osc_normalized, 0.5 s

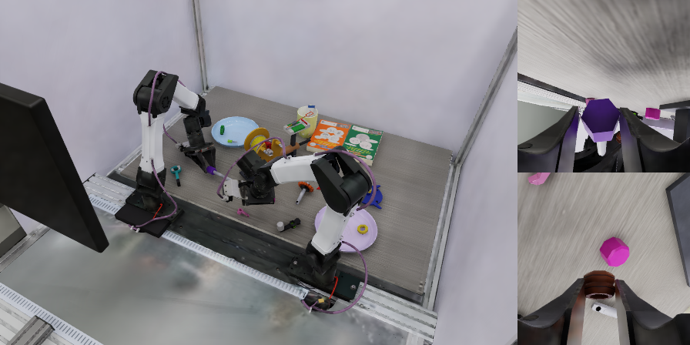R 155 -37 71, 30 36 -88, 74 49 46, 22. L 223 226 39, -32 -41 -86, 91 -38 -16, 27. Camera -623 -412 1006, 65 33 -69, 45 -89 0

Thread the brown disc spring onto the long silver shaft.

[-0.020, 0.165, 0.106, 0.499, -0.037, -0.158, 1.00, 0.000, 0.000, 0.000, 0.000, 0.000, 0.000, 1.00]
